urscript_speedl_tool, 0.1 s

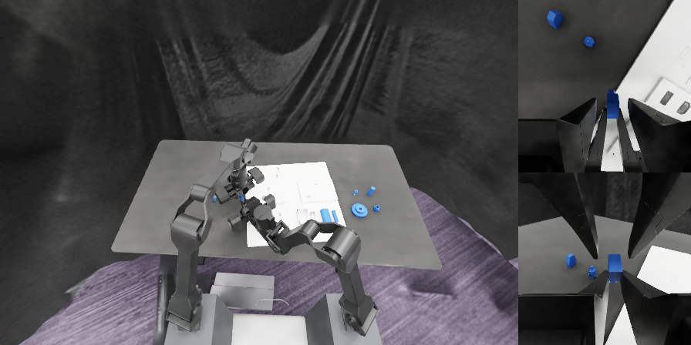R -75 767 464, -53 25 81, 83 -1 55, 9. L -87 744 484, -5 100 7, 83 0 55, 30. Camera 844, -2 78 62, 100 2 0

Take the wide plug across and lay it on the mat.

speedl(in_tool([0.000, 0.000, 0.000, 0.00, 0.00, 0.00]), a=5) # right
rq_move(244) # right
speedl(in_tool([-0.005, 0.003, 0.018, 0.00, 0.00, 0.00]), a=5) # left
rq_move(164) # left
